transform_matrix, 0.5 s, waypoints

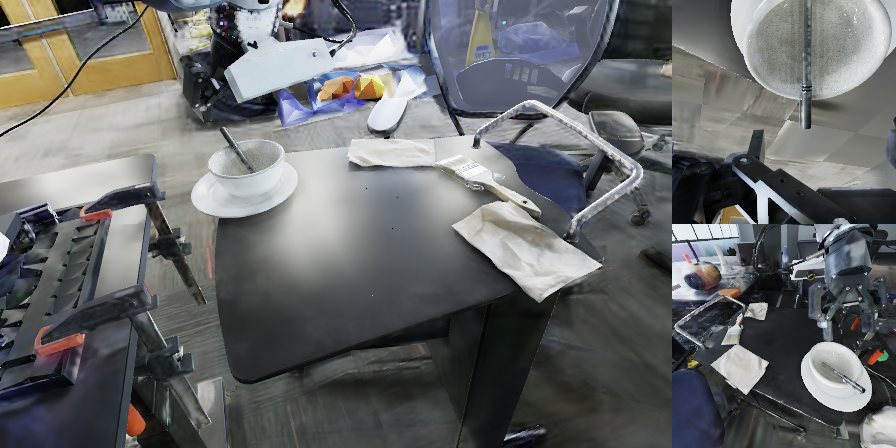R 347 216 154, -20 53 -82, -94 -35 0, 88. Camera 334 -423 388, 19 76 -62, 95 -30 -9
matrix: 0.283 -0.938 -0.200 0.347 -0.773 -0.347 0.532 0.216 -0.568 0.004 -0.823 0.154; gripper: 0.088

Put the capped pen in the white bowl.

matrix: 0.291 -0.935 -0.204 0.350 -0.774 -0.355 0.524 0.215 -0.562 0.005 -0.827 0.155
